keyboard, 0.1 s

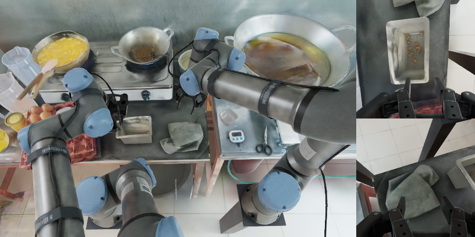R 10 728 513, -25 89 -39, -94 -12 33, 58. L -265 729 445, 9 99 13, 1 13 -99, 39. Camera 930, -2 84 54, 100 3 0

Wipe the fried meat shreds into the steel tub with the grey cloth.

L> f1
